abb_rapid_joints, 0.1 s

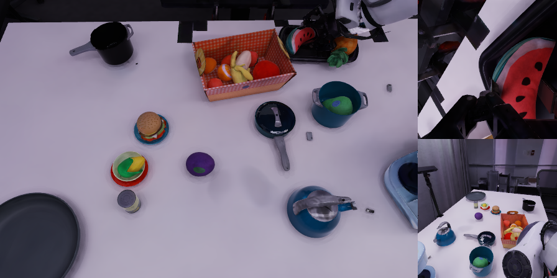R joints 20 40 14 -116 -25 112 98, 354 172 40, -39 -55 -74, 56 49 -67, 51. Camera 1074 -137 721, -45 0 -89, 1 100 0
MoveAbsJ [19.6,39.6,14.0,-116.4,-24.9,111.7,97.5], vmax, fine, tool0;
g_MoveTo 51.4;

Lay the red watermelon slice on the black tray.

g_MoveTo 65.0;
